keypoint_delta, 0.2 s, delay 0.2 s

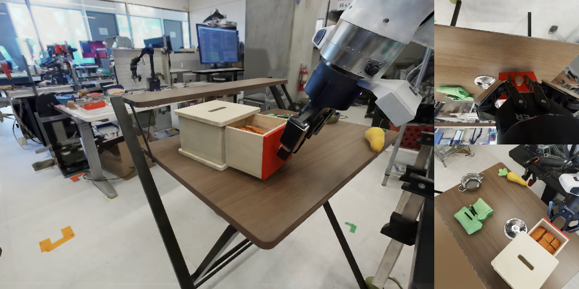R 136 173 373, -30 91 29, -69 1 -72, 41. Camera 229, -1 39 92, 100 3 0

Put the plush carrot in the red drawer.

R498500497510500513485499485
